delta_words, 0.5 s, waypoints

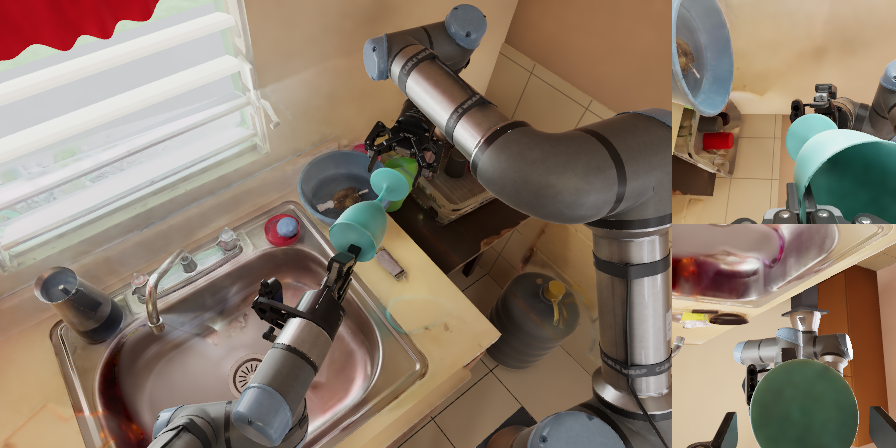R 105 630 547, -41 26 -87, 91 0 -42, 88. L 30 644 390, 42 13 90, 5 -99 12, 6. Camera 1050, 0 82 57, 100 0 0

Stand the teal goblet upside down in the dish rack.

R left 9 down 6 near 21 tipaway 0 close 1 L right 0 tipaway 0 close 6
